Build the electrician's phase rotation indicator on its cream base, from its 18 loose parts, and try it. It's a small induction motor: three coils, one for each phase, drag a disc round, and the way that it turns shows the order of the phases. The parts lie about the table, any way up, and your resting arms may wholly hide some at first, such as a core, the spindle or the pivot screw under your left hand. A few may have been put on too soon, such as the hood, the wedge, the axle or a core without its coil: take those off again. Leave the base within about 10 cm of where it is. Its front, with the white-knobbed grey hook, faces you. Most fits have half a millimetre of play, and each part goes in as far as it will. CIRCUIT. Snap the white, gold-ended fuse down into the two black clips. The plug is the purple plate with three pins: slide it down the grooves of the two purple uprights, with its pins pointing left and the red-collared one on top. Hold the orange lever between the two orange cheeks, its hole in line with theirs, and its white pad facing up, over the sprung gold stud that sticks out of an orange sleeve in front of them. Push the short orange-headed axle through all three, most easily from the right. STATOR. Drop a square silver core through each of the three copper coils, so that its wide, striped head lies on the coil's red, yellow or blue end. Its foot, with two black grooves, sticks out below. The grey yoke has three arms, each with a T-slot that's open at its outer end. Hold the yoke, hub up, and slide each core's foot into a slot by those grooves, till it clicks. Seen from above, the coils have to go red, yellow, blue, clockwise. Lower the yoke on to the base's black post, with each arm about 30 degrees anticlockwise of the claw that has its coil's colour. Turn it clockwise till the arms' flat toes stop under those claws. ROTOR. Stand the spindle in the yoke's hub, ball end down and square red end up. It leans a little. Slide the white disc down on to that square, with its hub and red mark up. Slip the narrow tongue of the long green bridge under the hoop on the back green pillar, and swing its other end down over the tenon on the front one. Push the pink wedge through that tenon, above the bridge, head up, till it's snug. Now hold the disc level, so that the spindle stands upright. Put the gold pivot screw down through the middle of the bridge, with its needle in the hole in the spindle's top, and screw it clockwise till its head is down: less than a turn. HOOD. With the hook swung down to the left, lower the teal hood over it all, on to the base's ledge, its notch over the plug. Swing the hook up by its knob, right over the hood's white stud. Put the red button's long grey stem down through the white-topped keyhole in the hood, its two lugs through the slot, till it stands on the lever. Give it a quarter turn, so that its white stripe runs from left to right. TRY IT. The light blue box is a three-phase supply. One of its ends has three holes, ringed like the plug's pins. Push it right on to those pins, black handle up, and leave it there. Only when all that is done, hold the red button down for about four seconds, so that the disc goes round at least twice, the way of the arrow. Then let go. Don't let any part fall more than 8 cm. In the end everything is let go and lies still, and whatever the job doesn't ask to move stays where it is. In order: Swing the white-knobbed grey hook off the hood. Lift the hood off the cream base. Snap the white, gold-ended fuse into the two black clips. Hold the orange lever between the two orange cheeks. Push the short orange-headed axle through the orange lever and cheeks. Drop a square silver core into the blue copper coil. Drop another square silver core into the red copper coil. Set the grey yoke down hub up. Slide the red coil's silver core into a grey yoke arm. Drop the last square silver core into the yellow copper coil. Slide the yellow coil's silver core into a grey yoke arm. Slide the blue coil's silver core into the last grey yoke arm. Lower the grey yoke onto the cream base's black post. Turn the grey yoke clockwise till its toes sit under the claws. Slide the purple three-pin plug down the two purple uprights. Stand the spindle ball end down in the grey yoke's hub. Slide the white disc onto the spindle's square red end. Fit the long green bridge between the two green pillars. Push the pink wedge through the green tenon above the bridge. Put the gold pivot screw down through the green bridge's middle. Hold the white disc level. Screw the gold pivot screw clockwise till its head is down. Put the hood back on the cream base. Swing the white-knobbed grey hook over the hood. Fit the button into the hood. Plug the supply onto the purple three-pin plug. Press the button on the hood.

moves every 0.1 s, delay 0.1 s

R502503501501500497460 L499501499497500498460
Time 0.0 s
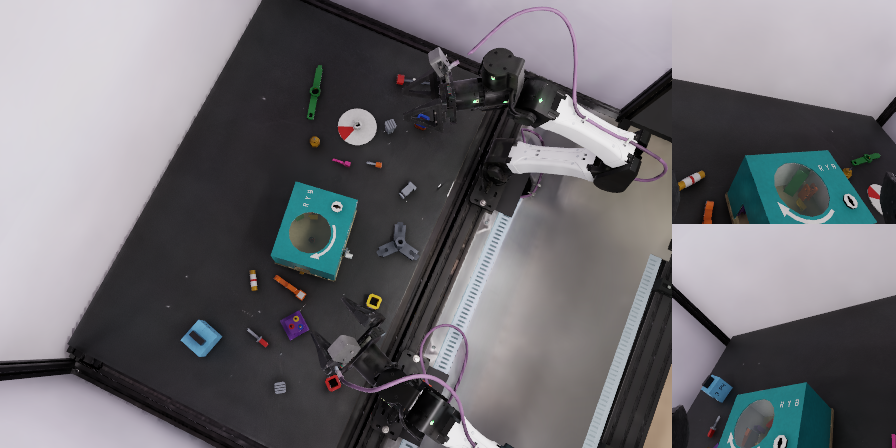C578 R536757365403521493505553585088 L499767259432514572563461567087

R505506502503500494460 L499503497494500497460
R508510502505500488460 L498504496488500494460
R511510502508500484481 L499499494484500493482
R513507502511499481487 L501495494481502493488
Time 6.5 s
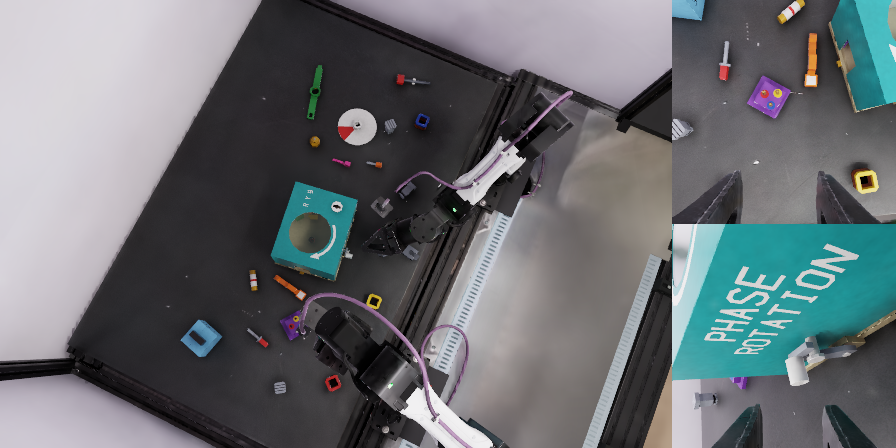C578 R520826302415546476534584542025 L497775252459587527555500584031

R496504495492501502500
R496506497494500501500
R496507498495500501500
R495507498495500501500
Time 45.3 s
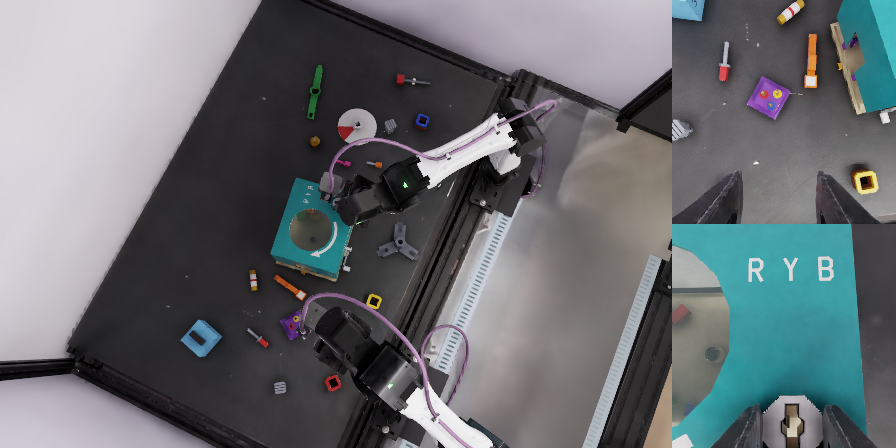C578 R504805326447583518529498596025 L497775252459587527555500584031

R492461498496501509490
R492462498496501509490
R493462498496501509490
R493463498496501509490
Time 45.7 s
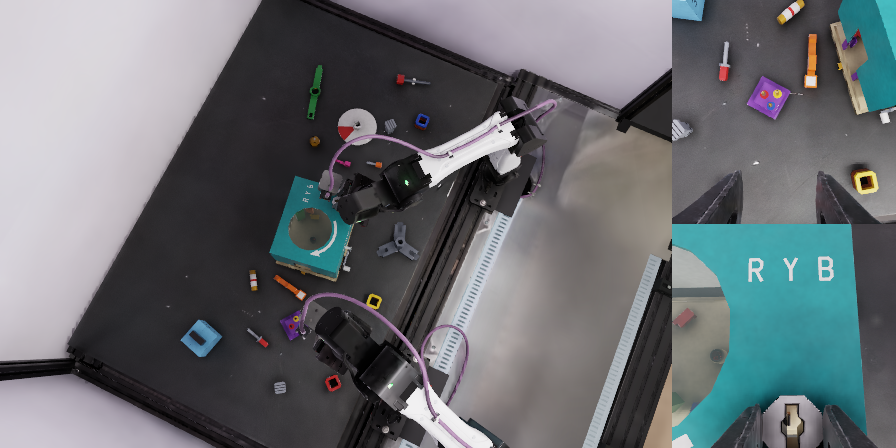C578 R504802326446583517529498596025 L497775252459587527555500584031

R493462498496501509490
R493462498496501509490
R493462498496501509490
R493462498496501509490
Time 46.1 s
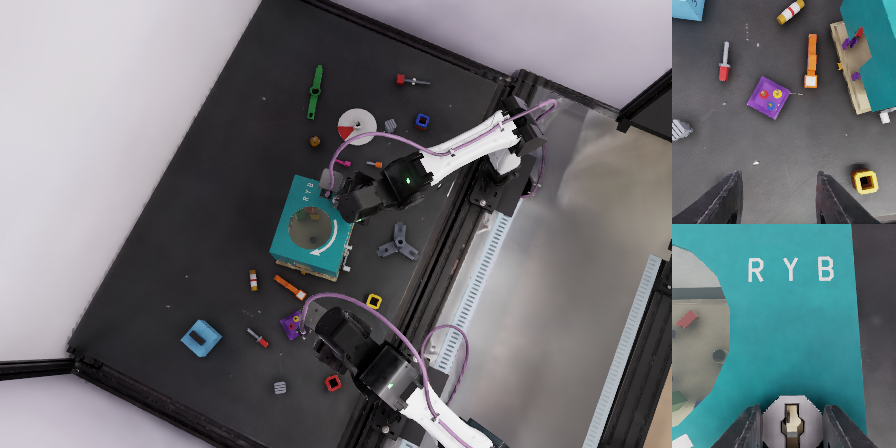C578 R504800326446583517529499596025 L497775252459587527555500584031

R493463498496501509490
R493464498496501509490
R493464498496501509490
R494464498496501508490
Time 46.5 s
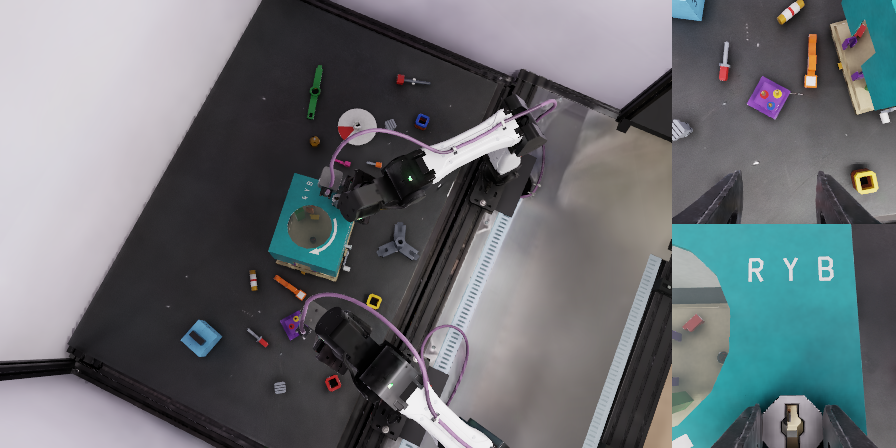C578 R503796326446582517529499596025 L497775252459587527555500584031

R494464498496501508490
R493464498496501508490
R493466498496501508490
R494469498496501507490
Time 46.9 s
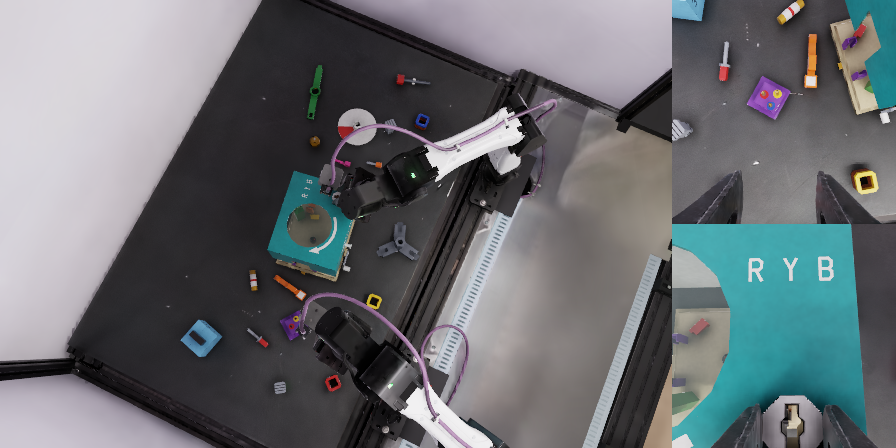C578 R503793326445582517529500596025 L497775252459587527555500584031

R494470499497501507490
R494470499497501507490
R493471499497501507490
R493471499497501507490
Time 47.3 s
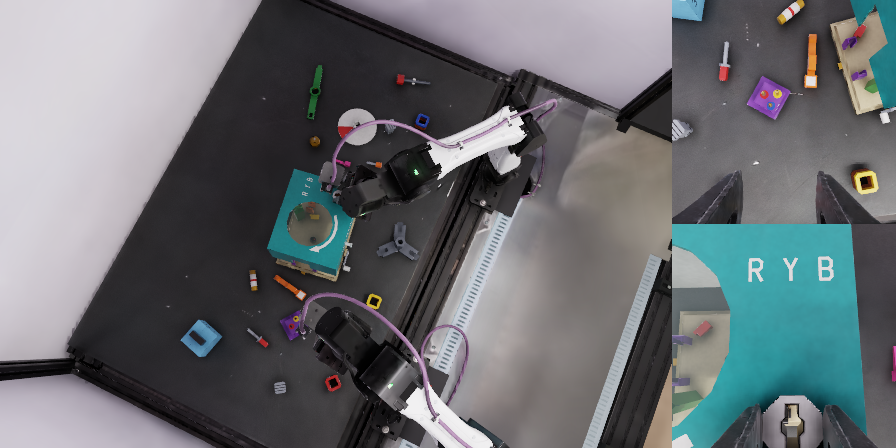C578 R504790326445582517529500596025 L497775252459587527555500584031

R492471499497501507490
R492475499497501506490
R492478499497501506490
R492483499497501506490
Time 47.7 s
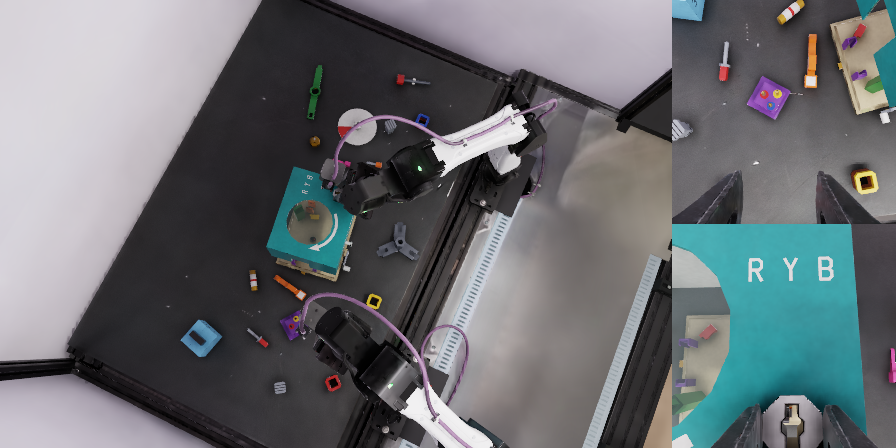C578 R504786326444581516529501596025 L497775252459587527555500584031

R492485499497501505490
R492485499497501506490
R492485499497501506490
R492485499497501506490
R492487498498501505490
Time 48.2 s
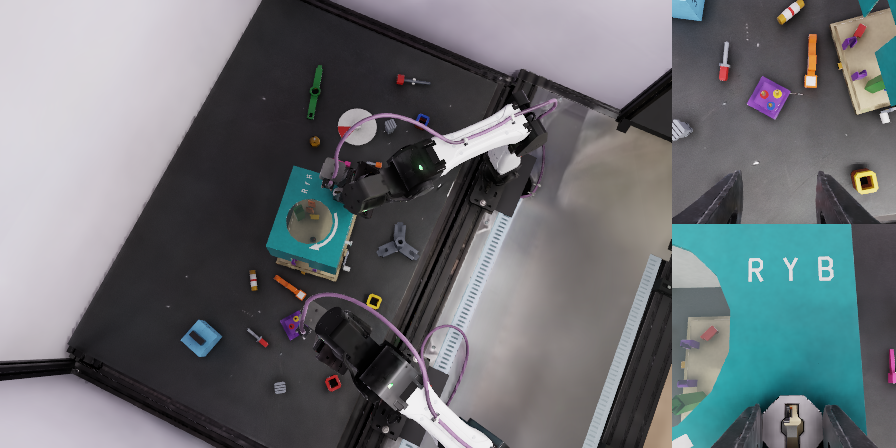C578 R503785326443581516529502596025 L497775252459587527555500584031

R494490498498501504490
R496495498499501503490
R497500499
R498502499
